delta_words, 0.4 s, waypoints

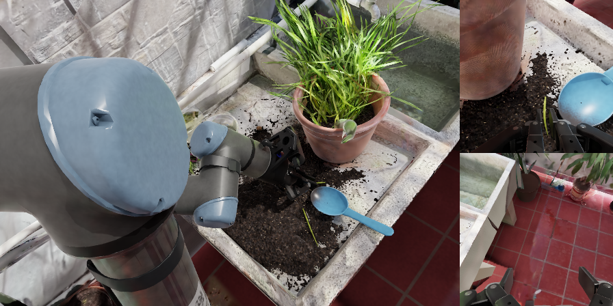R 459 340 94, 23 88 41, 89 -2 -45, 88. L 30 736 433, 61 79 8, 12 0 -99, 14. Camera 753, -18 79 59, 98 22 0

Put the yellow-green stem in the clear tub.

L away 1 tipaway 0 close 14
